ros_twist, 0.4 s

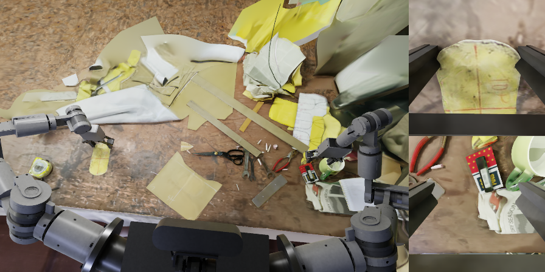R 395 -483 168, 1 -1 -100, 0 -100 1, 74. L 435 536 3, 0 0 -100, 2 -100 0, 74. Camera -42 -5 1257, 42 2 -91, 10 -100 2

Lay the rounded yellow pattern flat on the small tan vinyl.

right_twist: {linear: {x: 0.000, y: 0.000, z: 0.000}, angular: {x: 0.00, y: 0.00, z: 0.00}}
right_gripper: {position: 0.074}
left_twist: {linear: {x: 0.001, y: -0.003, z: 0.006}, angular: {x: -0.01, y: 0.00, z: -0.01}}
left_gripper: {position: 0.058}
